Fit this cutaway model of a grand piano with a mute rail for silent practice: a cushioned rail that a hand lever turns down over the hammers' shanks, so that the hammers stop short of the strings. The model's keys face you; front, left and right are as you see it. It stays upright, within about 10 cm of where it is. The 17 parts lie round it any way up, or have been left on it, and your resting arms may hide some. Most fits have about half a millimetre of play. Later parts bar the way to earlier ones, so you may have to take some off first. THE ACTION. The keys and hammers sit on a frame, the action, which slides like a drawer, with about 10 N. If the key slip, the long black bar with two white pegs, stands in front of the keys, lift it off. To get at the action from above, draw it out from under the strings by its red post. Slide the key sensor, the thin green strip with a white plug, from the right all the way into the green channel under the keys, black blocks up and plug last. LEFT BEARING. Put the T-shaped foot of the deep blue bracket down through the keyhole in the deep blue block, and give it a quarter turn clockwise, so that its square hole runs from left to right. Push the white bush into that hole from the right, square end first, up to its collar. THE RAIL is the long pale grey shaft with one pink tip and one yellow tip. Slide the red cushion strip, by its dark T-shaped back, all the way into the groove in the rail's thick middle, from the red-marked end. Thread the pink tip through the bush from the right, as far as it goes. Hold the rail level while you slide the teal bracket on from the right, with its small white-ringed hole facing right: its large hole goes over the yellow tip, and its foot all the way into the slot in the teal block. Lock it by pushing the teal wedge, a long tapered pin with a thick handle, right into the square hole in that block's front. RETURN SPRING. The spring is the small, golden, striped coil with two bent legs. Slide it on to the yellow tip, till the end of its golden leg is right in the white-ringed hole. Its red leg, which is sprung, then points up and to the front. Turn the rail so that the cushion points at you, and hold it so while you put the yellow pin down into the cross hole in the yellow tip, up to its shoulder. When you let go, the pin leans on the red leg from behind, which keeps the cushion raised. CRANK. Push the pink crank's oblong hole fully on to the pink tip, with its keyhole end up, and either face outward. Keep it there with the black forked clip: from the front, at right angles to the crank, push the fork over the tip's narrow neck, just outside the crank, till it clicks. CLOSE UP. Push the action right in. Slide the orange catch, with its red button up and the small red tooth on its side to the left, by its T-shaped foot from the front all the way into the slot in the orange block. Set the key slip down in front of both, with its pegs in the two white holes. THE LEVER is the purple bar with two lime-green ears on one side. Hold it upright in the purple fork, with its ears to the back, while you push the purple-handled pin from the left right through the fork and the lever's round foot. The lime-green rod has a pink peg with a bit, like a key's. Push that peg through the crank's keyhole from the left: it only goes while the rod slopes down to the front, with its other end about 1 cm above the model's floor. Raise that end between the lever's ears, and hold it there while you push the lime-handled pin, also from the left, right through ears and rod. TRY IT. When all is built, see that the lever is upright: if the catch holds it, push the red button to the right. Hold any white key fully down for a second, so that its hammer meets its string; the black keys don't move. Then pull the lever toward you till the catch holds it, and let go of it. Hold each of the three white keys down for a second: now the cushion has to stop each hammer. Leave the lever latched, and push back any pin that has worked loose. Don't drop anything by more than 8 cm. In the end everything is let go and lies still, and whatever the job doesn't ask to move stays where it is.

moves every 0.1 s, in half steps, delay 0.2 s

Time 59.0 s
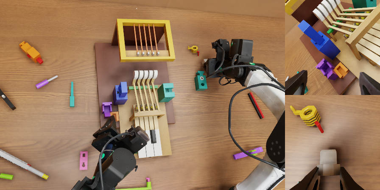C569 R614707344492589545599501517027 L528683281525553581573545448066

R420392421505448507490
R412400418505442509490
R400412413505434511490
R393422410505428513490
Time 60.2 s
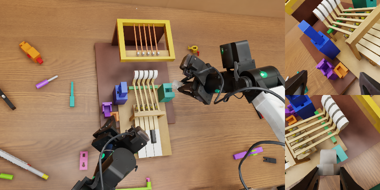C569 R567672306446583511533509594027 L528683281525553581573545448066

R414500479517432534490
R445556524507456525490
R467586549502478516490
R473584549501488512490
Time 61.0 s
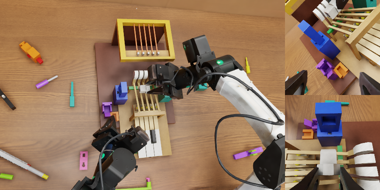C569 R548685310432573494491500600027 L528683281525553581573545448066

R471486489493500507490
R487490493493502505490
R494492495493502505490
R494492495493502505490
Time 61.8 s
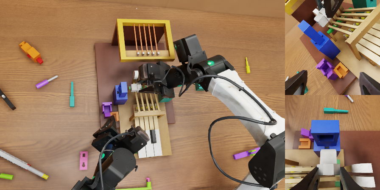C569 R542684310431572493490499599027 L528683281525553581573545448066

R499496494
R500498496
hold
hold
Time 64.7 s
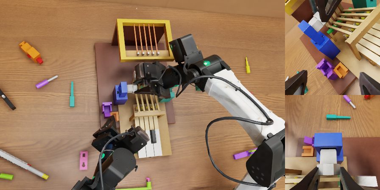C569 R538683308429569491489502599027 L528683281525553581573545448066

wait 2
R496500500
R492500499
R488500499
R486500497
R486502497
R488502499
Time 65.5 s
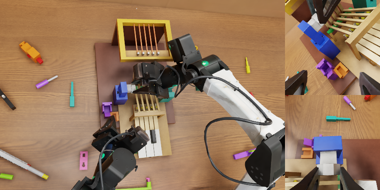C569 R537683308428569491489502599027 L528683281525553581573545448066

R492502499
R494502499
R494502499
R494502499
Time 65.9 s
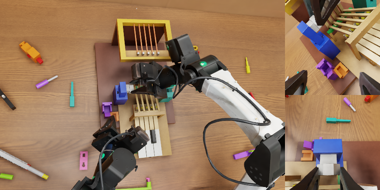C569 R536683308428569491489502599027 L528683281525553581573545448066

R494502499
R496502500
R496502500
R496504500
R496502500
R496502500
R496502500
R496502500
R496502500
R486502499
R478502498
R469500493500498502490
R461500490
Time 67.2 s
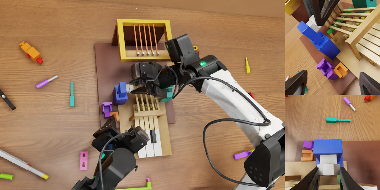C569 R536683308429570491490502599027 L528683281525553581573545448066

R459500488499496506490
R461500488499496506490
R463500488497496506490
R465500488497496506490
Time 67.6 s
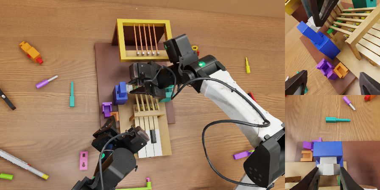C569 R535683308430571492490502599027 L528683281525553581573545448066

R467500489497496508490
R475500491497496508490
R483502494497498506490
R490502497497498506490
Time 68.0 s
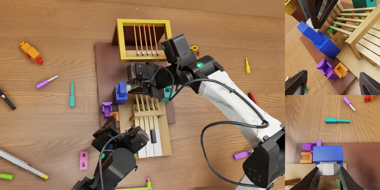C569 R533683308430571492490501599027 L528683281525553581573545448066

R494504499497498506490
R500504502498500504490
R502504502
R500504502
R500504502
R500504502
R500504502
R500504502
R500504502
R500504502
R500504502
R500504502
R500504502
R500504502
R500504502
R500504502
R500504502498500504518 L466506519488480499485
R500504502498500504518 L432512539474462497485
R502504500498500504515 L401510544467444489492
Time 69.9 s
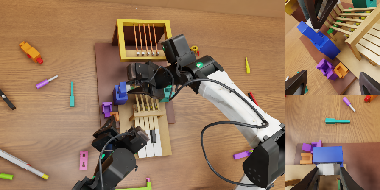C569 R533683308430571492490501599028 L527684281524554581573545448063

R509502495 L390506537468438481500
R532466503498504500500 L385510518468434475500
R557436510498508500500 L388508510469432473500
R574418506479524506500 L394506499471430471500
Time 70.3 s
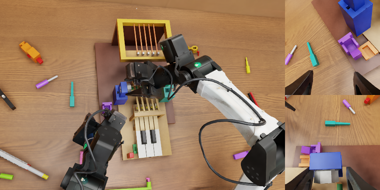C569 R532683307428569490490504599044 L505691285497573568589534468051

R580404506468540515500 L396504491475428469500
R571400495454550521500 L401500482477428469500
R562410482439554524500 L404498476477426469500
R557426470427554525500 L411496471481426470500
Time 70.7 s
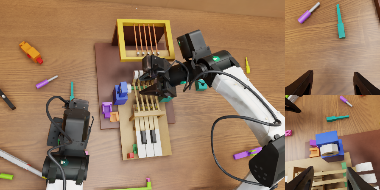C569 R543676309426566490503518598044 L487694282483585549598521497051

R558434468423554524500 L415494467483426470500
R556432468421552526500 L422492458483424470500
R556428466419550528500 L426492456483424470500
R554426463416546530500 L435490453487424470500
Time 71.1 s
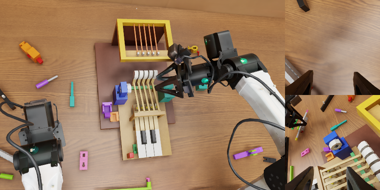C569 R553665307415552493527555579044 L469695272481596523591509540051

R554426463416544532500 L439490449487422470500
R554428463416540533500 L445498444487422470500
R554428459414538535500 L449506444489422471500
R553428459416534535500 L468526464494444479500
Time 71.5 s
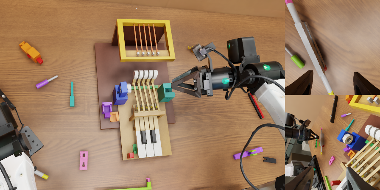C569 R561656304408538496532582547044 L459695262489599506571503570051

R553428457414532537500 L484542484499466488500
R536448468439520528500 L498542498501484494500
R519468476462510516500 L509546491497492494500
R506486483483504508500 L511532491497494494500
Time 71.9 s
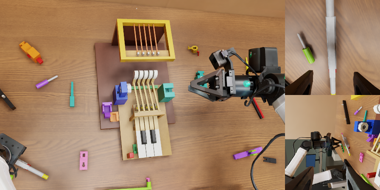C569 R569646300402521502521598503044 L453699257497600501549501587051

R505494486492502503500 L511518491497496494500
R507494487 L509510493496496496500
R507494487 L507510493
R507492493508502499500 L507510493
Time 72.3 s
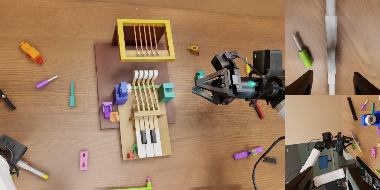C569 R570644299401516501516598488044 L453703257499600500547500588051

R503494494508502499500 L507508493
L507508495
R502506498 L504504496
R502508500 L502504496
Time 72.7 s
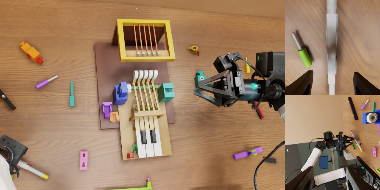C569 R570643298401516503516598492044 L454704256500600500547501588051

R500506502
R500506502
R500504502
R500504502
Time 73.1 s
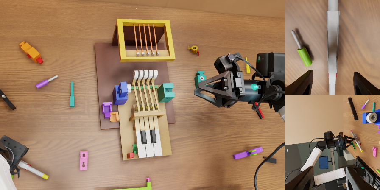C569 R571643298401516503516598492044 L454704256500600499546501589051

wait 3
L500510500
L498522500
L498530500
L498532500
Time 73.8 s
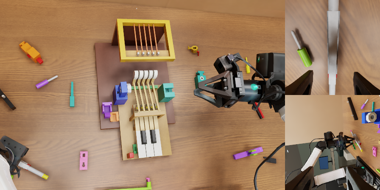C569 R571643298401516503516598491044 L454706256500600499546501589051

L498532500
L498532498502500500500
L500532498
L500532498
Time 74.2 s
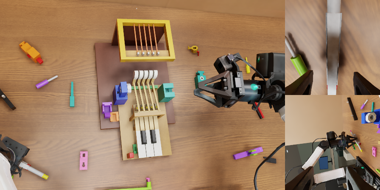C569 R571643298401516503516598491044 L454711256500600499545501589051

L500520500
L500508500
hold
hold
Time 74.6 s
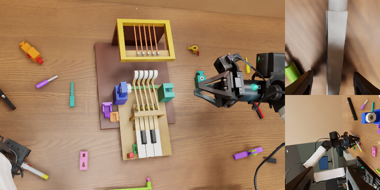C569 R571643298401516503516598491044 L454716255501600499544500590051

hold
L498500502500504502460
L498500502500504502460
L500500500500502502471
L500500500500502502483
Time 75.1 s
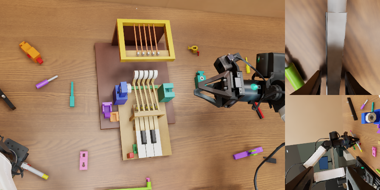C569 R571643298401516503516598491044 L454716256500600500545500589024

L500500500500500502483
L500500500500500500483
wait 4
R472504501 L496456522511500507490
R443510502 L489414543521498512490
R429508487482500498500 L512410574539494512490
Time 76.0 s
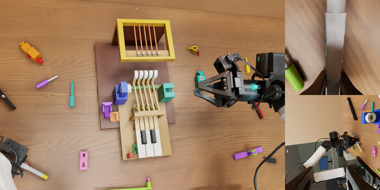C569 R571644299401516504516599495044 L453715256500600500545500589018

R430498477470502499500 L534422602555490510490
R447498486472504497500 L563436609562488498490
R461500490476506498500 L584446597562488486490
R479496494484506498500 L593444588559490478490
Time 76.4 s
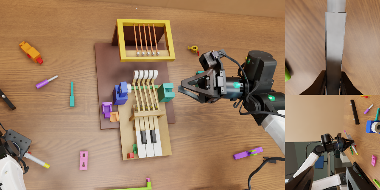C569 R560646300401515502515599500044 L456704266492598520547486587018

R490494495488506497500 L600438583559494472490
R497490494494504497500 L605430573558498466490
R497486494 L610424566554502461490
R497484494 L615422558551508457490
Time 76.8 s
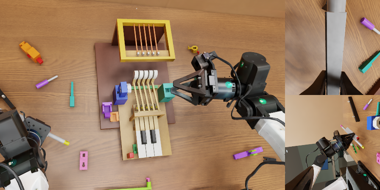C569 R556648299401516503516598491044 L470696282497585552546455577018

R497484494 L615422552547512455490
R497484494 L618424544541516452490
R498486496 L620424541535520449490
R500492498 L621426537531524449490
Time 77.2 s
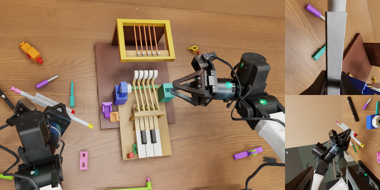C569 R556647299401517503516598490044 L489683294516562577540425552018

R500496500 L621428533527528449490
L624436523519532450490
L627442515513534449490
L627440501511538449490
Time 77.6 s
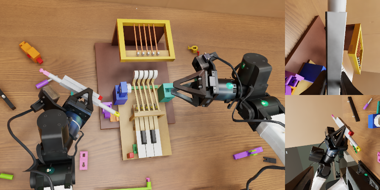C569 R556646298401517503516598490044 L508669302540537584528408527018

L626440489509540451490
L623444473505544452490
L623446462503546454490
L618448450499548456490
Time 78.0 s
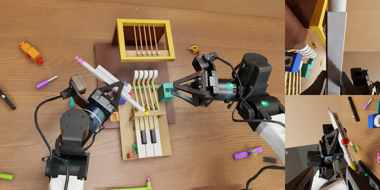C569 R556646298401517503516598490044 L529658302563513577510401509018

L615450440496552459490
L599458438494548465490
L585464438491546469490
L553480457490530481490
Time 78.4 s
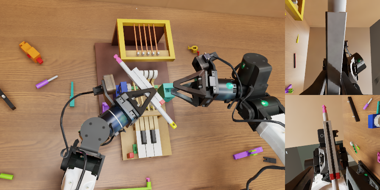C569 R556646298401517503516598490044 L545649296580495560492400502018

L527494477489518491490
L509498491492508495490
L507496495494506495490
L504496496496504498490
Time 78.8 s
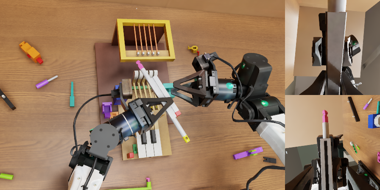C569 R556646298401517503516598490044 L553646290587488549483402506018

L504498496
L504496496
L504496498
L502496500
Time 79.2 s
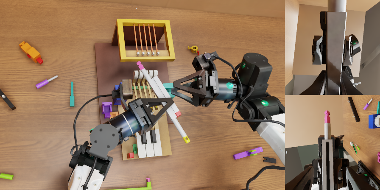C569 R556646299401517503516598491044 L554646289587488548482402508018

L500496500
L500496502
L500494502
L500494502
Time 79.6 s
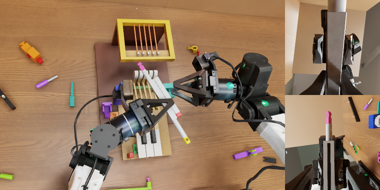C569 R556646299401517503516598491044 L554647289587489547483402509018

R490502501 L500494502
R480504502 L500494502
R472508503 L500494502
R472516503492500499500 L500494502
R471524505488502499500 L500494502
R471530507486502499500 L500494502
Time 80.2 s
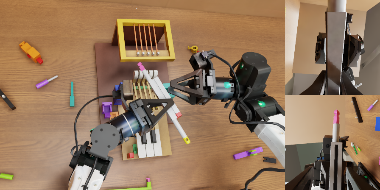C569 R552644298401515502515599496044 L554647289587489547483402509018

R471540509482504496500 L500494502
R467546505480502496500 L500494500
R472546499480498496500 L502494498
R479546494478496496500 L507494495
